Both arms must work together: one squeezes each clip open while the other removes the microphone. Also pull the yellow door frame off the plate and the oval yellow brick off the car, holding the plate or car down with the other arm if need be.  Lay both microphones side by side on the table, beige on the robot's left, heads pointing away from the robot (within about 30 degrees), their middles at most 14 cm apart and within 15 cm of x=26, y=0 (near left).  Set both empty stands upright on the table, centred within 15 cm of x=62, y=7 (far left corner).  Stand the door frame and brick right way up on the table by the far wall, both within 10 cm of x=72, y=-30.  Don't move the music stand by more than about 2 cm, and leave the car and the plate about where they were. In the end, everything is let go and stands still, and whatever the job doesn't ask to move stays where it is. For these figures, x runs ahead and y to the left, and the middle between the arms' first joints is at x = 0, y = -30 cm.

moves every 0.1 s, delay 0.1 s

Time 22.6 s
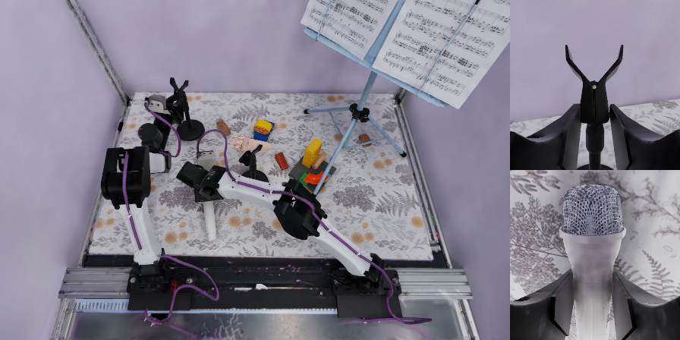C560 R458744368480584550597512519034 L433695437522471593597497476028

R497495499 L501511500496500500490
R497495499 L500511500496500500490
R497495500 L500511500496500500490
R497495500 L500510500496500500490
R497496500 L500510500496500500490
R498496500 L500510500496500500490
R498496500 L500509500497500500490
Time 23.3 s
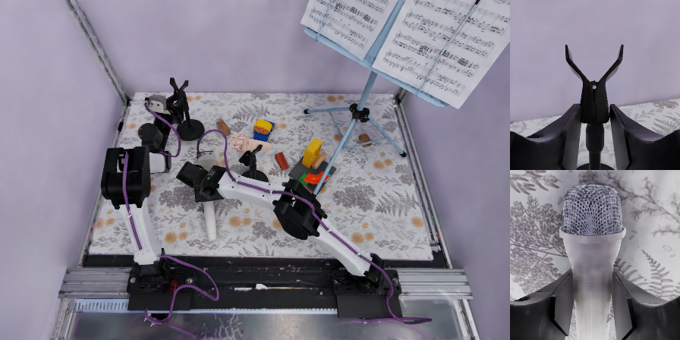C560 R458745368480584550597512519034 L433696437522472593597498476028

R498496501 L501508500497501500490
R498496500 L501508500
R498496500 L501507500
R497496500 L502506499
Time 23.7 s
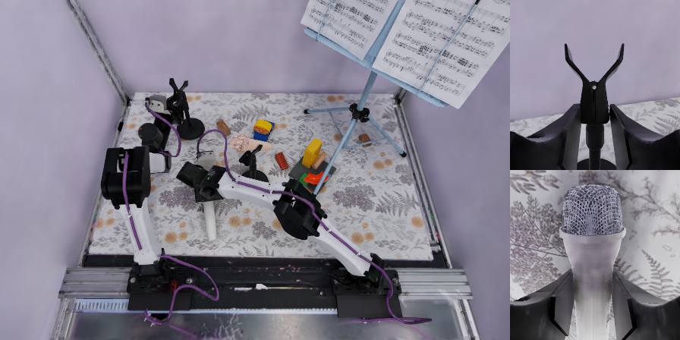C560 R458745368480584550597512519034 L433696437522473594597498477028

R498496500 L502505499
R498496500 L502504499
R498496500 L502503499
R498496500 L501502499
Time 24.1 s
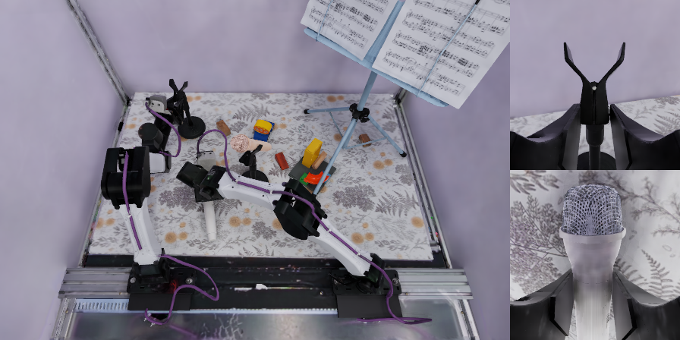C560 R458745368480584550597512519034 L433697437522474594597498477028

R498496500
R498496501
R498497501
R498496501
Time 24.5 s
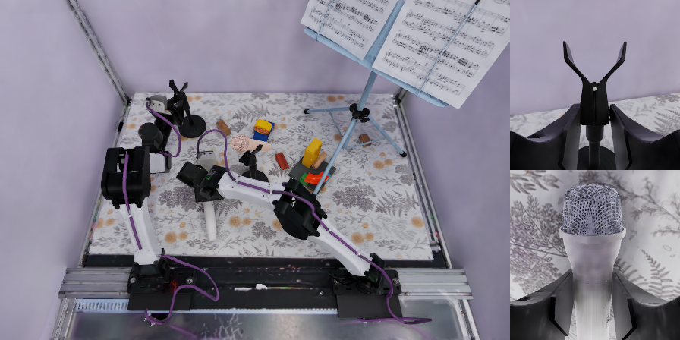C560 R458744368480584550597512519034 L433698438522475594597498477028

R498497500500499501526 L500499499501500499528
R498497500500500501526 L500499499501500499528
R498498500500500500525 L500499499501500499527
L500497499
L500498499
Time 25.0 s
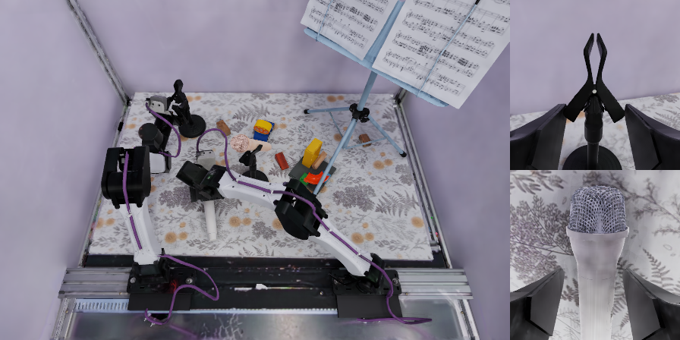C560 R457743368479584550597513520059 L433698437522475594597497476057

R501502501
R502504500 L500498499
R503506500 L500498499500500500527
R502506499 L500498499500500500527
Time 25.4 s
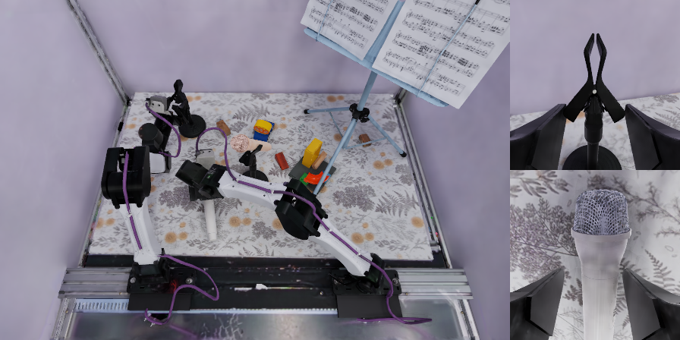C560 R457742369478583550597514520059 L433699437522475594597497476061

R502506499 L500495500502500500520
R502507499 L500482501506500500500
R503509499 L500478501507500501500
R502509500 L500478501507500501500
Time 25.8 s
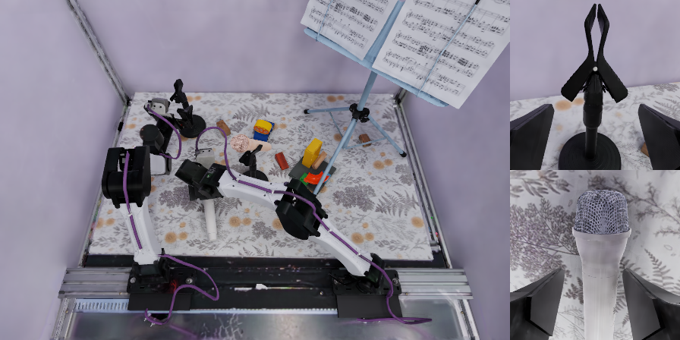C560 R457741369478584550597514520059 L433704437522481596597495476084

R502508500 L500479501507500501500
R500493501501500502500 L500479501507500501500
R497477501502500505500 L500481501506500501500
R495457503504500508500 L500484501505500500500
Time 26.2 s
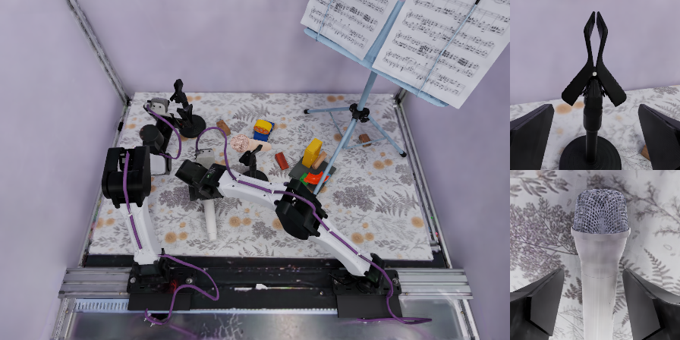C560 R457741369478584550597513520059 L433702437522478595597496476084

R493437503506500512500 L500489501503500500500
R493438503506500512500 L500493500
R494444502505500511500 L500496500
R496461501504500508500 L500497500
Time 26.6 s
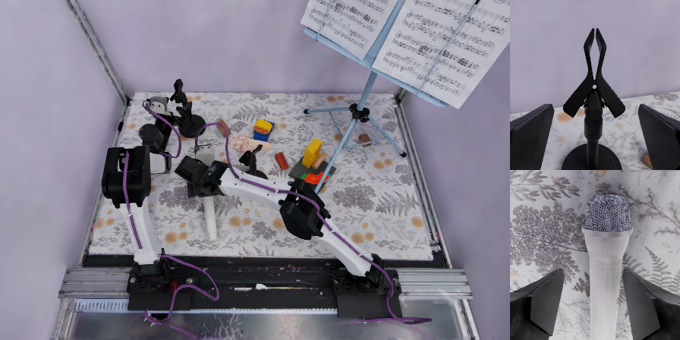C560 R456733369474581552596518520059 L433699437522475594597497476084

R498478501502500505500 L500497499
R498484500501500503500 L500497499
R498484501501500503500
R498484500501500503500 L499502489
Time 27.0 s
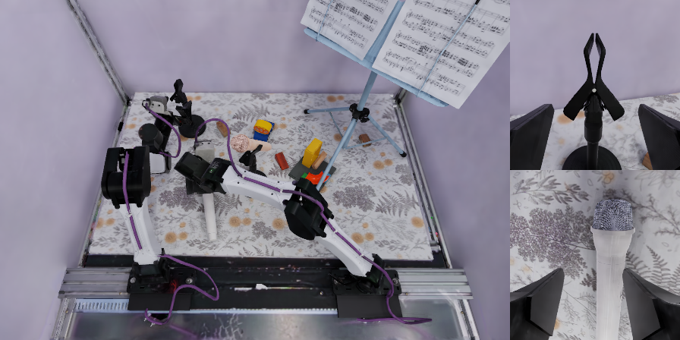C560 R455730369472580553596520520059 L433698437522474594597497476084

R498484500501500503500 L498507479498502501500
R495479499506490503500 L495510460493502502500
R492475497510479502500 L491514446489503503500
R505473486516466499500 L504511437490505503500
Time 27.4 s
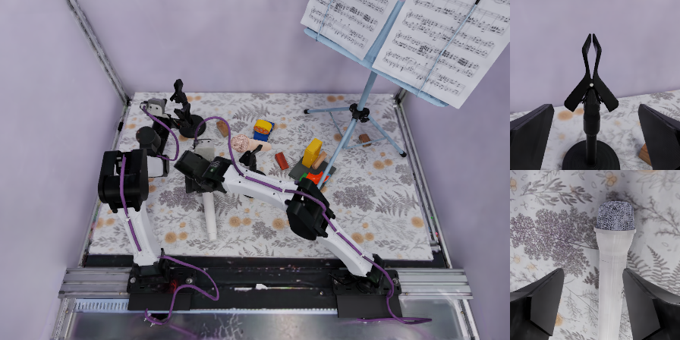C560 R455726369469578554595521523059 L432697431523476594597497475084

R517476477519458495500 L519509435493507503500
R534478466521454493500 L540520434493511503500
R538471462523453496500 L553530434491513504500
R543468461524453499500 L564530436492516504495
